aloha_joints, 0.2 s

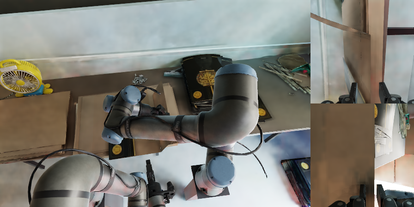R joints -21 -100 -105 -119 73 77, 300 -121 197, 3 -83 -55, 2 -55 83, 19. L joints -183 -109 -142 -49 160 -31, 100 -5 73, 95 9 -31, -31 -2 -95, 34. Camera -136 -37 1024, 53 -4 -85, -11 -99 -2
[-3.201, -1.903, -2.480, -0.853, 2.796, -0.539, 0.39, -0.363, -1.746, -1.829, -2.076, 1.272, 1.337, 0.22]

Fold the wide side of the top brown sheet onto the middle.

[-3.201, -1.903, -2.480, -0.853, 2.796, -0.539, 0.40, -0.375, -1.692, -1.864, -1.995, 1.286, 1.301, 0.69]
